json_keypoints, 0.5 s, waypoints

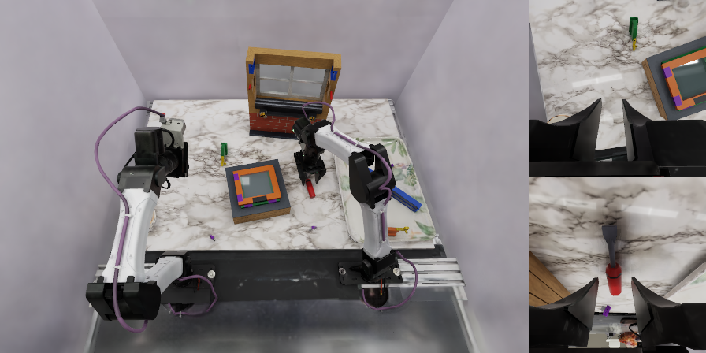R 338 -137 31, -1 -1 -100, 16 -99 1, 46. L 287 290 234, 73 -11 -67, -15 -99 0, 29. Camera -167 47 949, 50 -1 -87, -2 -100 0
{"right": {"points": [339.5, -135.8, 151.2, 332.7, -104.7, 30.9, 343.4, -169.7, 31.5]}, "left": {"points": [199.2, 304.0, 314.7, 283.6, 265.8, 234.4, 291.3, 314.7, 234.5]}}

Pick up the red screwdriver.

{"right": {"points": [341.9, -133.8, 145.2, 335.3, -103.8, 24.8, 346.3, -167.4, 25.7]}, "left": {"points": [199.6, 304.1, 314.5, 283.9, 265.6, 234.2, 291.6, 315.3, 234.2]}}
